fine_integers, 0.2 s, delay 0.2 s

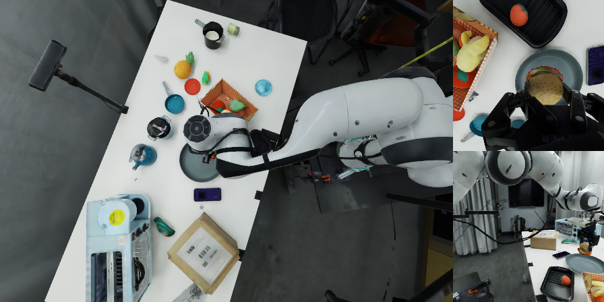R 722 -145 172, 0 3 -100, 34 94 3, 65. Camera 668 -52 886, -2 -10 -99, -98 18 0
72208,-14502,17154,-5420,-30912,-501,6549

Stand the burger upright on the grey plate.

76524,-12012,10708,-5065,-30947,-46,2473
